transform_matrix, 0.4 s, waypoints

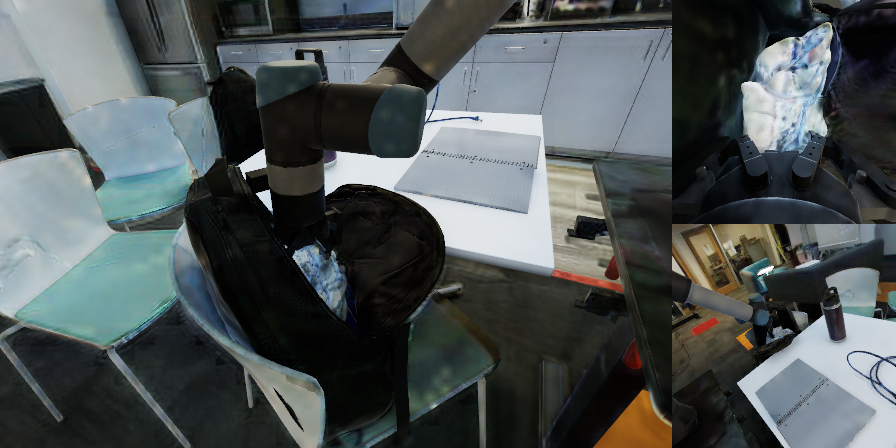R 624 220 9, 4 7 -100, -50 -86 -8, 66. Camera 381 532 369, 40 -71 -57, -89 -44 -8
matrix: 0.868 -0.496 0.041 0.624 -0.497 -0.865 0.071 0.220 0.000 -0.082 -0.997 0.009; gripper: 0.066

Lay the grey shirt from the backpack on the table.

matrix: 0.861 -0.482 0.160 0.609 -0.508 -0.817 0.273 0.174 -0.001 -0.316 -0.949 0.139; gripper: 0.027
